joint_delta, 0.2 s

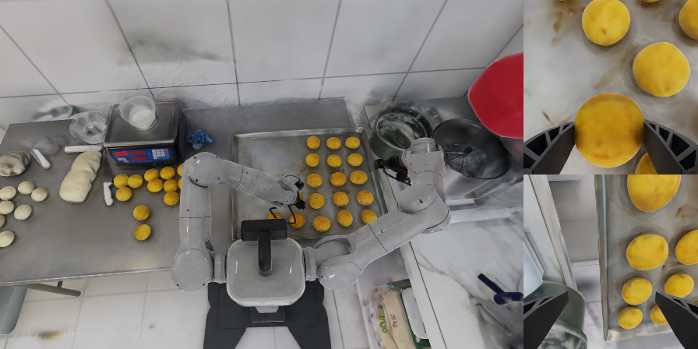R joints -123 37 76 -68 -68 -38 -39, 451 -544 134, 34 14 -93, -1 99 15, 89. L joints 156 90 -148 -106 -152 15 39, 342 -144 51, 29 -29 -91, -72 -70 -1, 68. Camera -164 -6 1200, 49 1 -87, -3 -100 -2

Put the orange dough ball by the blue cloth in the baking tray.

R500500500500500500500501 L517509513508514489495498
